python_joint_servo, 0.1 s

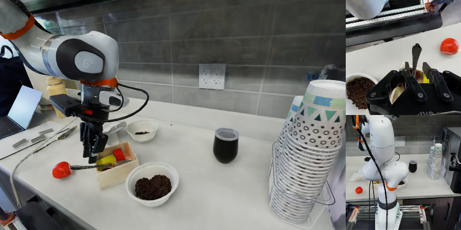R joints 5 -15 13 -159 16 126 16, 267 120 113, -34 8 -94, 20 98 1, 34. Camera 59 -323 425, 76 50 -41, 53 -85 -4
arm.servo_j([0.086, -0.270, 0.226, -2.784, 0.281, 2.192, 0.272])
arm.gripper.move(0.034)

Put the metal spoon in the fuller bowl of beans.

arm.servo_j([0.105, -0.332, 0.241, -2.810, 0.304, 2.152, 0.308])
